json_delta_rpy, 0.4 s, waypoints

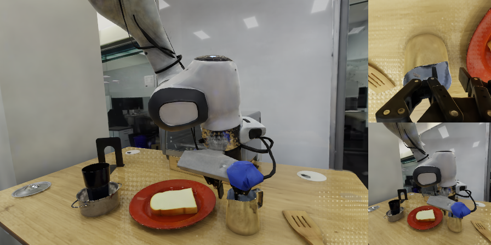R 518 -360 68, 31 2 -95, 12 99 6, 40. Camera 80 -468 326, 88 45 -14, 45 -89 -6

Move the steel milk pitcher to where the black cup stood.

{"arm": {"position": {"x": 0.2, "y": 0.6, "z": 91.3}, "rotation": {"roll": -0.1, "pitch": 0.1, "yaw": -0.2}}}
